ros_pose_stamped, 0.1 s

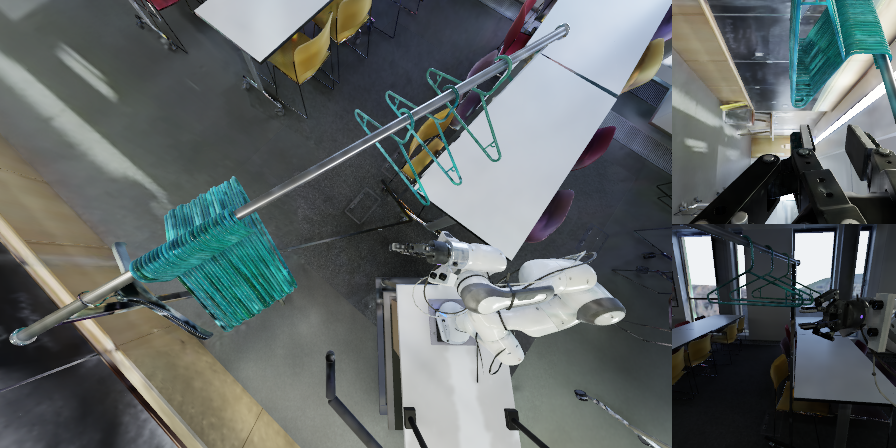R 475 -332 642, 99 -11 1, -1 0 100, 30. Camera 665 -274 1329, 0 -19 -98, -100 -1 0
pose: {position: {x: 0.4751, y: -0.3321, z: 0.6415}, orientation: {x: 0.525, y: 0.470, z: 0.471, w: 0.530}}
gripper: {position: 0.0296}

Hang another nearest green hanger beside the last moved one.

pose: {position: {x: 0.5682, y: -0.3192, z: 0.6477}, orientation: {x: 0.533, y: 0.465, z: 0.464, w: 0.533}}
gripper: {position: 0.0302}
